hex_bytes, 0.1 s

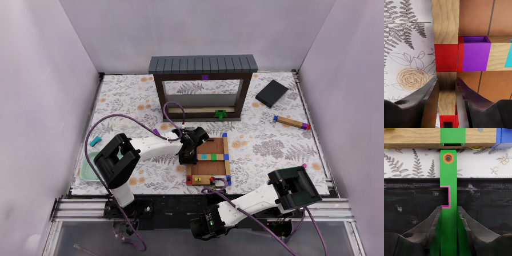R 71 914 204, -1 71 70, 100 1 -1, 18. L -35 922 374, 3 97 26, 100 -3 -1, 20. Camera 949, -2 86 51, 100 2 0

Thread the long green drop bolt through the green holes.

7FF805804800800800FFF8008008007FD80080AFFF
